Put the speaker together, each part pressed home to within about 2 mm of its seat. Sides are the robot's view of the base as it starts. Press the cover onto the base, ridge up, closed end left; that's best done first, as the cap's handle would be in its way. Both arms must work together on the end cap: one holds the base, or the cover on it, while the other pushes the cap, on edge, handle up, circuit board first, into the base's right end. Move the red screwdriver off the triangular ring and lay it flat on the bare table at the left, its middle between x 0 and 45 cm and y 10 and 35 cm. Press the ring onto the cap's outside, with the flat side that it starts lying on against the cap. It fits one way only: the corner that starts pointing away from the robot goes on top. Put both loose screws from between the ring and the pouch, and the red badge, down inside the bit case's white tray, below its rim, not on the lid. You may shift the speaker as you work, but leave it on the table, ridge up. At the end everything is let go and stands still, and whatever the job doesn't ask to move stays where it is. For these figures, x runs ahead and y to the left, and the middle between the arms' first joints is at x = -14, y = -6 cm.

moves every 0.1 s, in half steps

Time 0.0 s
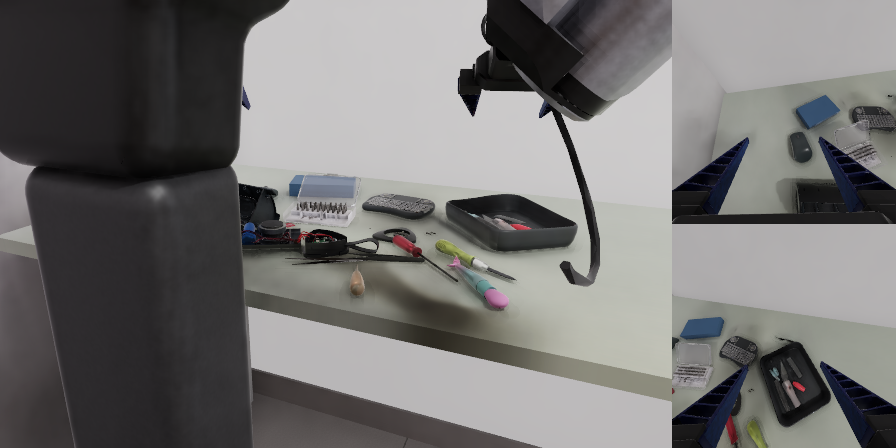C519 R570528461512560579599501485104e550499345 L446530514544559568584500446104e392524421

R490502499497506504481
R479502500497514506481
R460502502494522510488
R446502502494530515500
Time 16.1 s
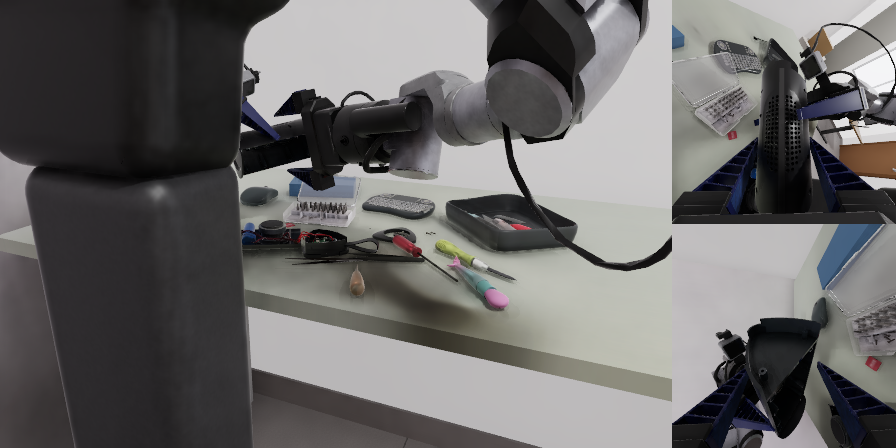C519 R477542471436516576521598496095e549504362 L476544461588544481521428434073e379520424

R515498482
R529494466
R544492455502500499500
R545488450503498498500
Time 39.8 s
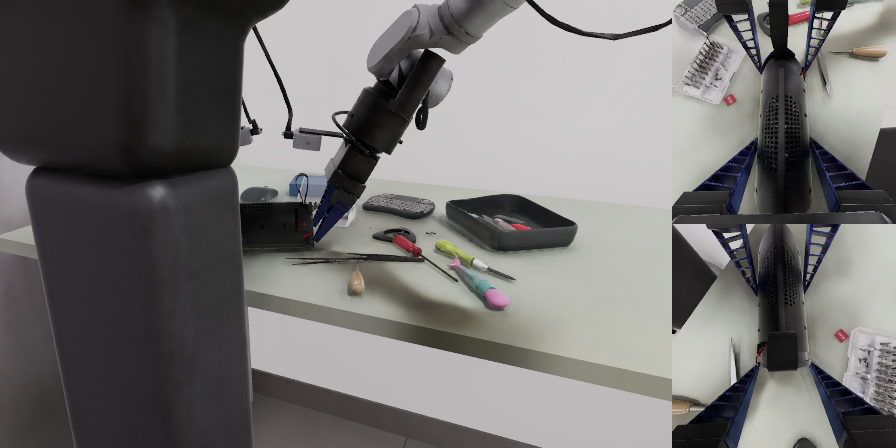C519 R490575445445583496492500600073e557470407 L464574443562578506510501400073e367515405

R483500498
R486500499
R485500497
R482500496
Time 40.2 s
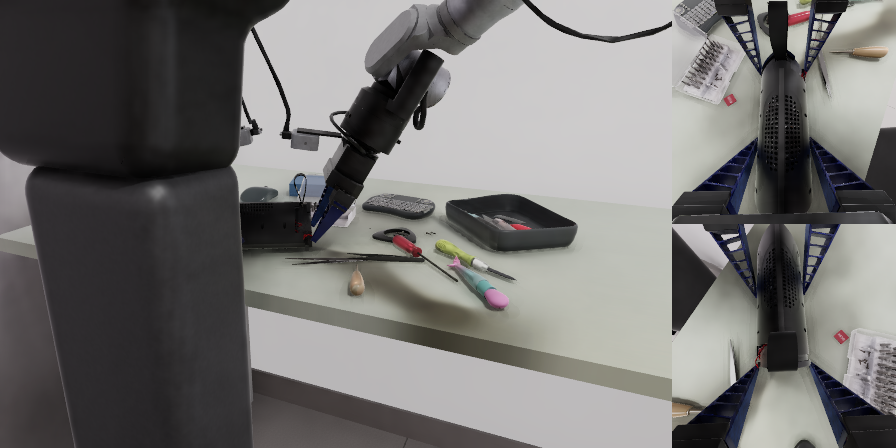C519 R490575445445583496493500600073e557470407 L464574443562578506510501400073e367515405

R483500498
R483500498
R483500498
R483500498
R485500497
R485500497
R485500497
R485500497
R485500497
R485500497
R485500497
R485500497
R485500497
R485500497
R485500497502500503490
R485500497505500504490
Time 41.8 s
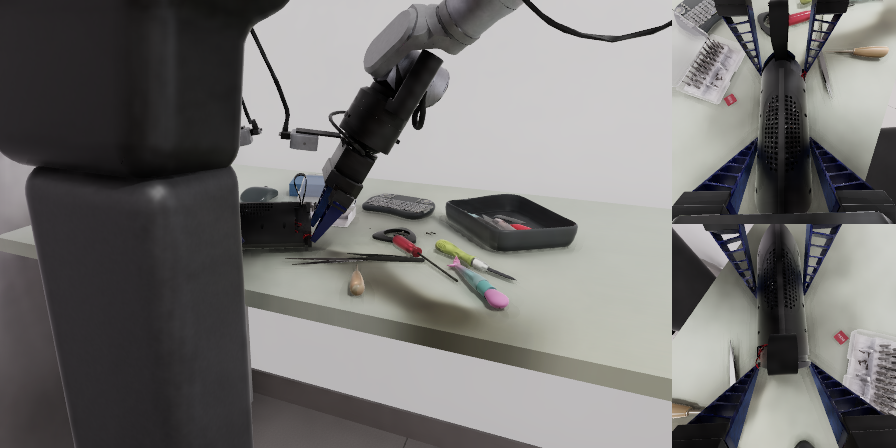C519 R490575445445583497493499600073e557470407 L464574443562579507510501400073e367515405

R485500497505500504490
R485500497
R485500497504500503490
R485500497
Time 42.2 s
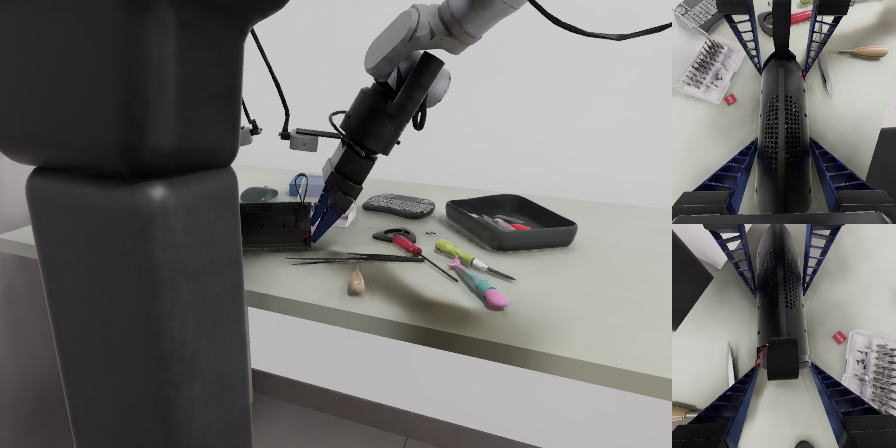C519 R490575446445583499493497600073e558470407 L464574443562579507510501400073e367515405

R485500497499500503490
R486500496497500502490
R486500496495498503490e496514500
R486500496495498503490e494514501
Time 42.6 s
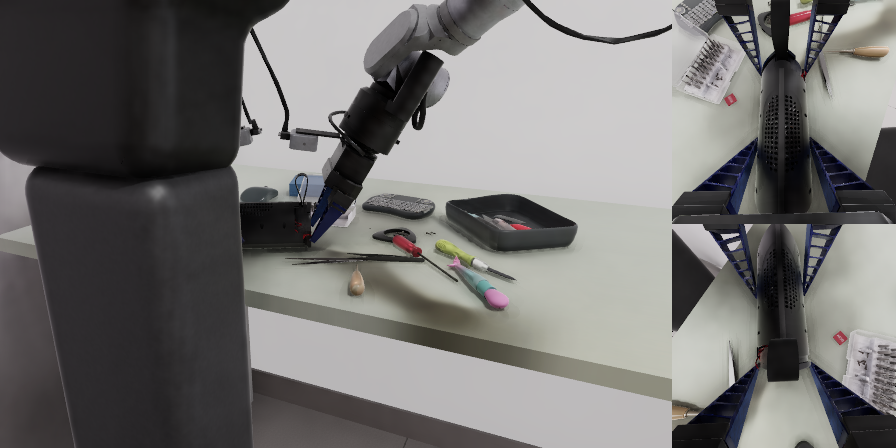C519 R489575446445583497493499600073e558471407 L464574443562579507510501400073e367515405

R486500496495500503490
R486500496495500503490
R486500496495500503490
R486500496495500503490
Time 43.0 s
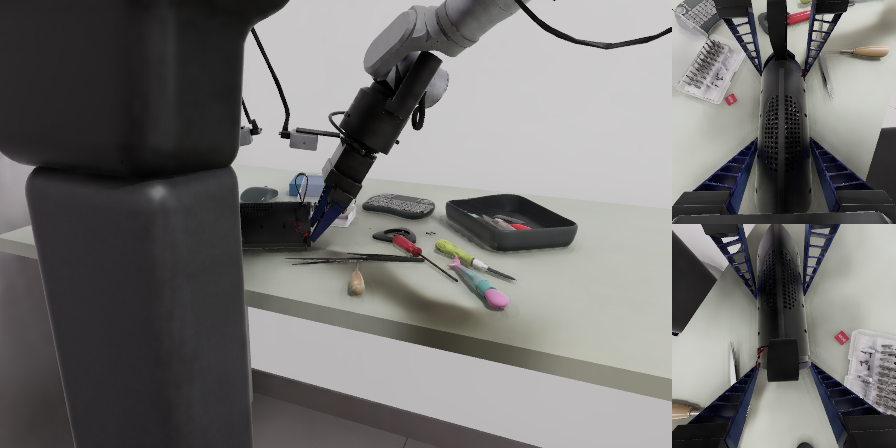C519 R489575445445583495493502600073e557471407 L464574443561579507510501400073e367515405

R486500496
R486500496
R486500496
R486500496503500501490
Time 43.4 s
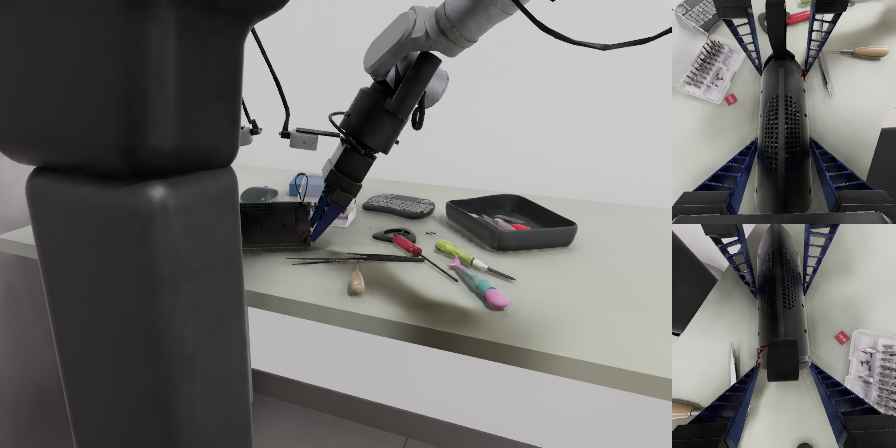C519 R489575445445583494493503600073e557472408 L464574443561579507510501400073e367515405

R486500496504500503490
R488498495
R489500497504498503490
R489500497
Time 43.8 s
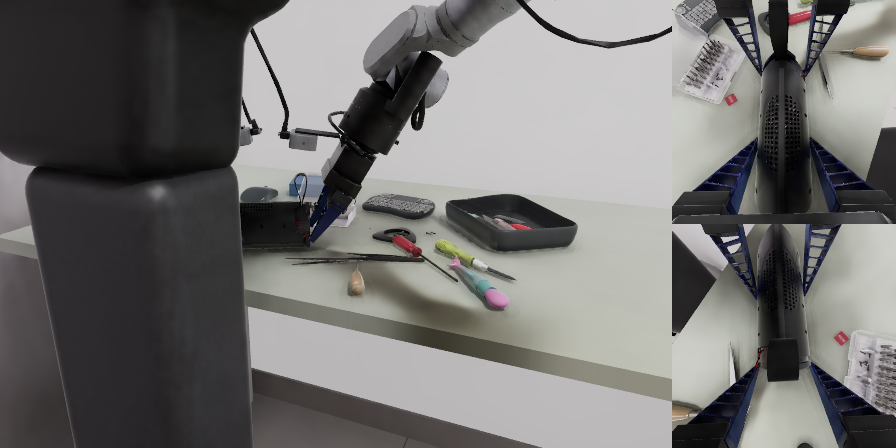C519 R489575445445583496493501600073e557471407 L464574443561579507510501400073e367515405

R489500497
R489498497
R489498497
R489500497
R489500497
R489498497
R489498497
R489500497
R489500497
R489498497
R489498497
R489500497
R489500497
R489498497
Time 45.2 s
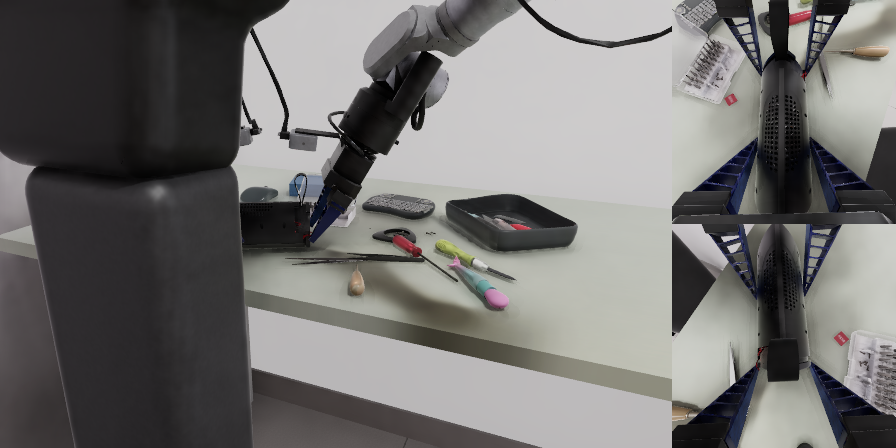C519 R489575445445583496493500600073e557471407 L464574443561579507510501400073e367515405

R489498497
R489500497
R489500497
R489500497
R489500497
R489500497
R487500498503500501490
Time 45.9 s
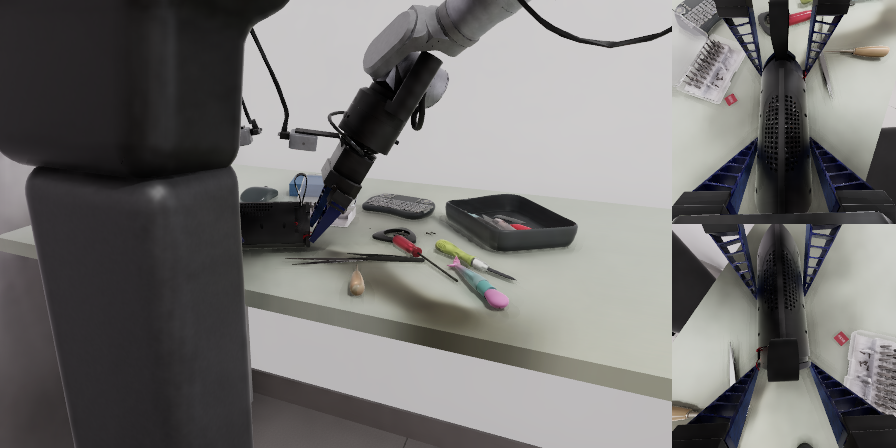C519 R489575445445583496493500600073e557471407 L464574443561579507510501400073e367515405

R487500498504500500490
R487500498506498499490
R487500498506498499490
R486500499505498502490
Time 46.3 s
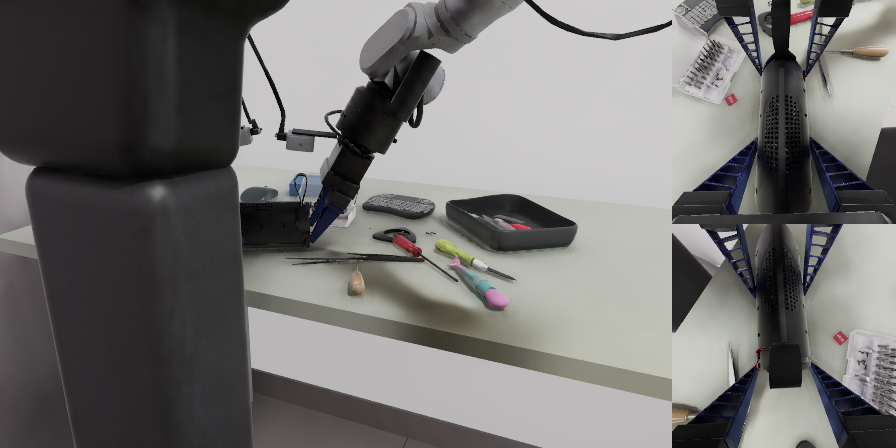C519 R489575445447585499494498600073e558470407 L464574443561579507510501400073e367515405

R486500499505498502490
R486500499
R486500499501498502490
R486500499498498501490
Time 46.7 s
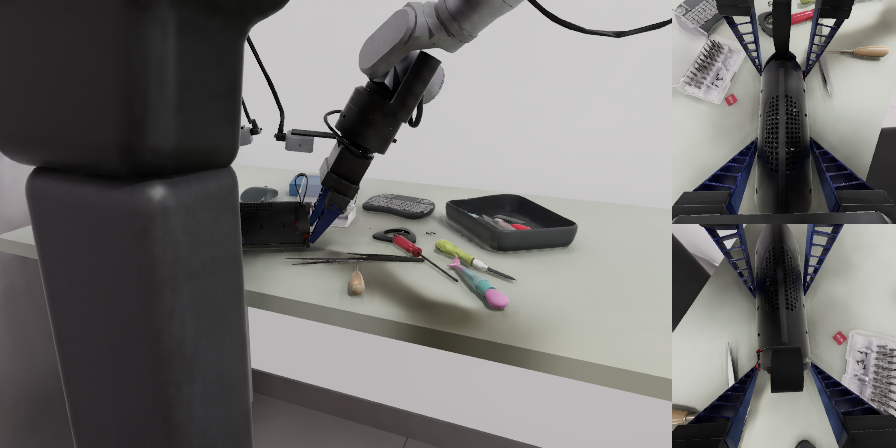C519 R489575445447585500494497600073e558469407 L464574443561579507510501400073e367515405

R485500497497498502490
R486500496497498502490e496516500
R487500498497498502490e496516500
R489500497495500503490
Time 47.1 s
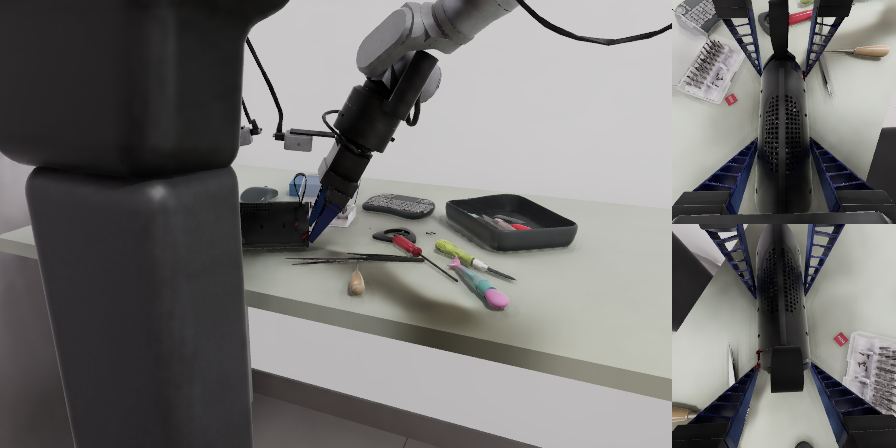C519 R489575445448585497493499600073e557471407 L464574443561579507510501400073e367515405

R489500497494500501490
R488500495
R488500495494500501490
R490500494494500501490
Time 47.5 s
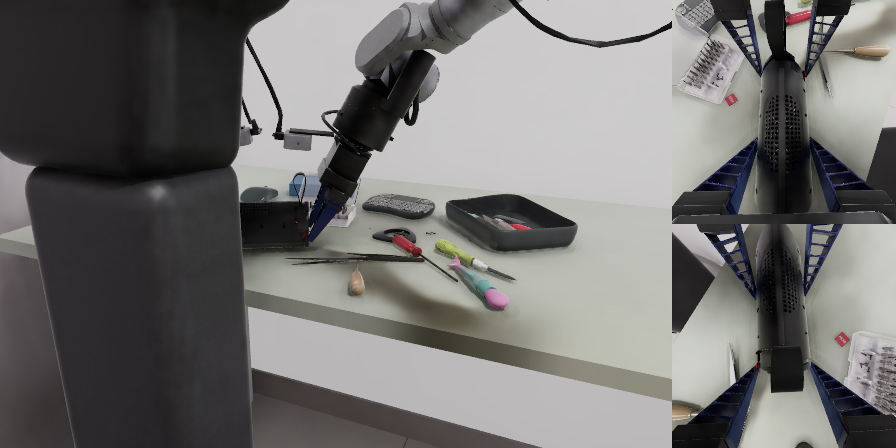C519 R489575446448585495493502600073e556471408 L464574443561579507510501400073e367515405

R490500494495500503490
R490500494 L501502497
R490500494 L501502497
R490500494 L500502496
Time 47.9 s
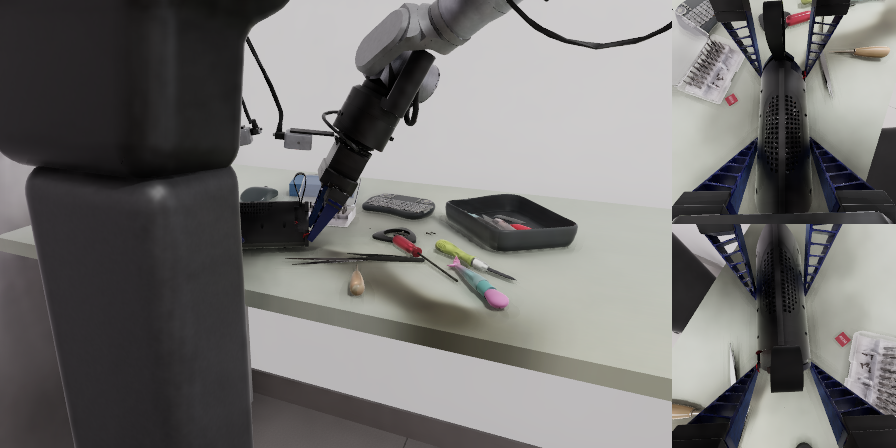C519 R489575446448585494493503600073e556471409 L464574443562579507510501401073e367515405

R490500494501500502490 L500502496
R491500496504500503490 L500502496
R491500496 L500502496
R491500496504500503490
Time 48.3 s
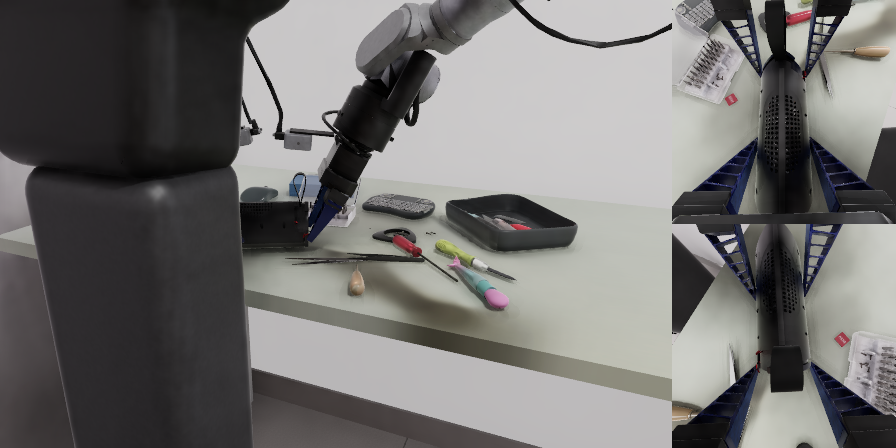C519 R488575446448585495493501600073e556471408 L464574443561579507510501401073e367515405

R491500496
R491500496
R491500496
R491500496
R491500496
R491500496
R491500496
R491500496
R491500496
R491500496
R491500496
R491500496
R491500496
R491500496
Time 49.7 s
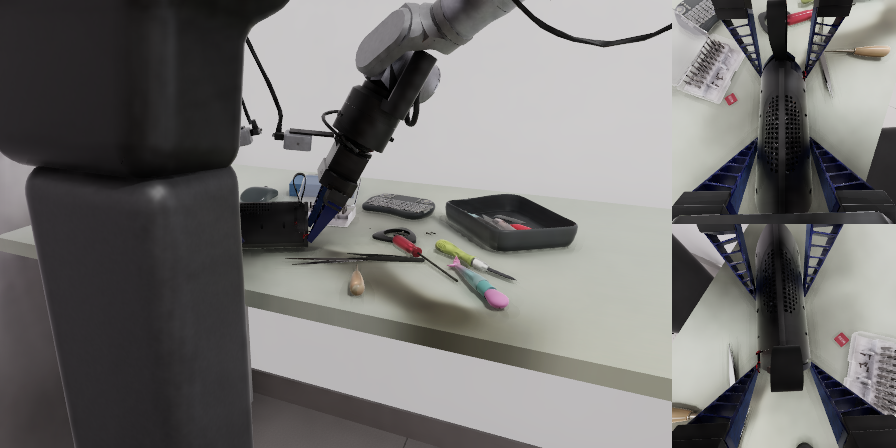C519 R488575445448585496494500600073e557471408 L464574443561579507510501401073e367515405

R491500496501498502514
R491500496501498502513
R491500496501498502511
hold
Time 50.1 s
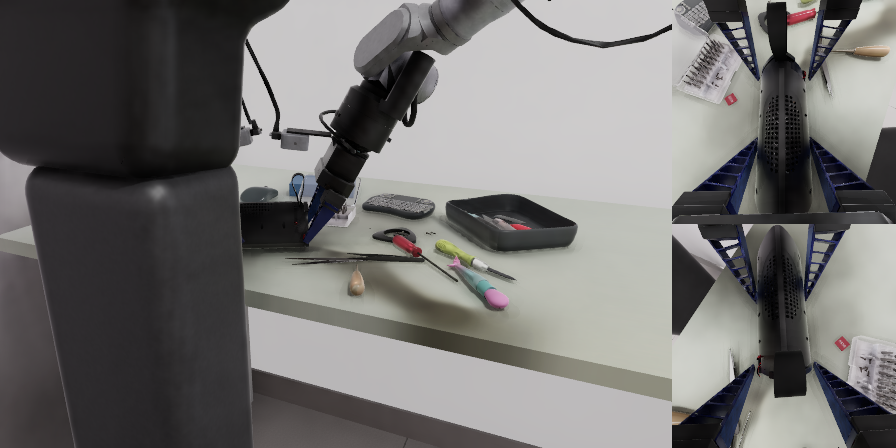C519 R487574445447584496493500600084e557471408 L464574443561579507510501400073e367515405

hold
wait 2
R507490501
R512478500
R521458504500502500500
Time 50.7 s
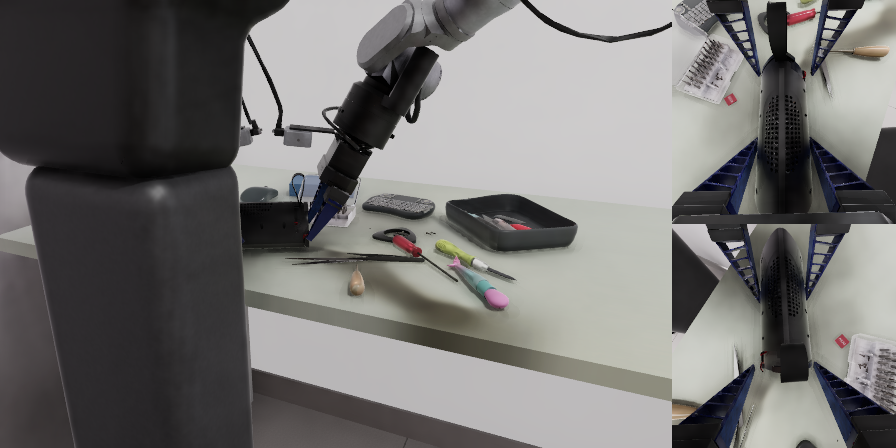C519 R489572444447585496493500600085e558469406 L464574443561579507510501400073e367515405

R526444506501504502500
R531452503503512505460
R531464499503518510460
R529480491503524514461
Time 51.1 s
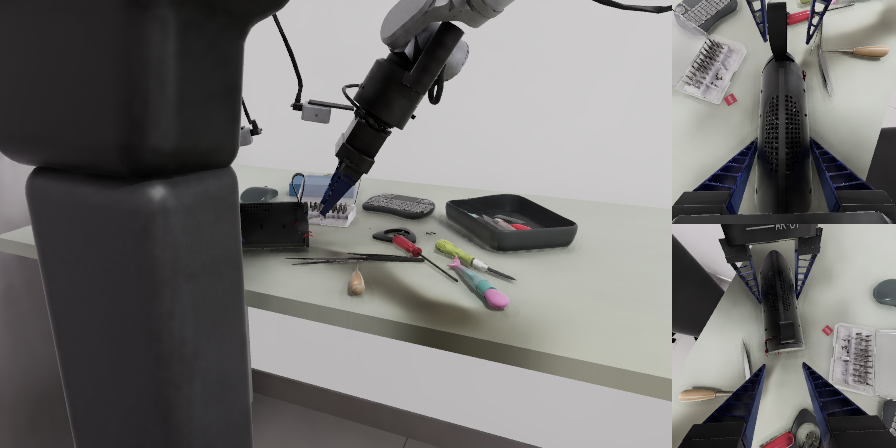C519 R495563445442582503502498600048e564464398 L464574443561579507510501400073e367515405

R531490490504530516479
R532494484502532517491
R532494487504532516500
R531494490504534516500
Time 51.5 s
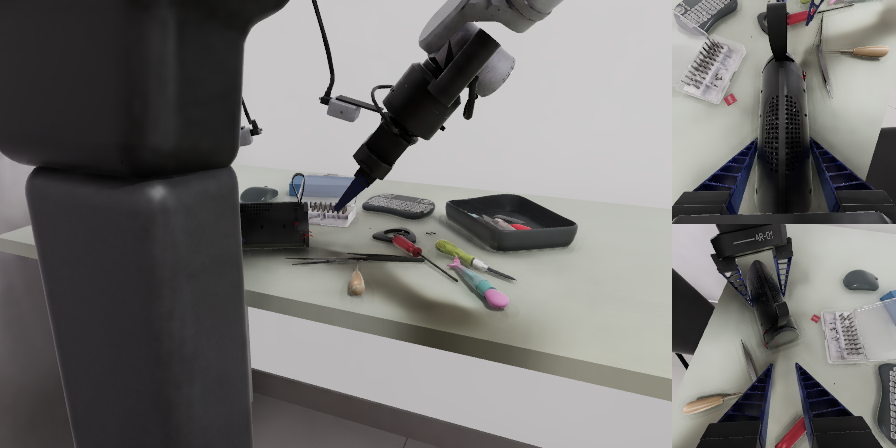C519 R501562442436574519525497597033e569464384 L464574443561579507510501400073e367515405

R532494487503534519500
R533494486505532518500
R536494487504532516500
R534494488502534515500
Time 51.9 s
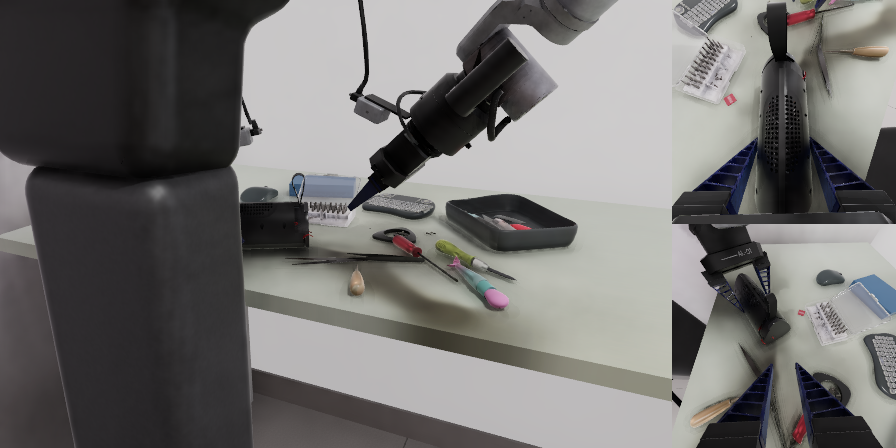C519 R507561440433565537547498588033e570465369 L464574443562579506510501400073e367515405

R537496489502534512500
R540502485498534505500
R541504484496534500500
R540504482494534497500
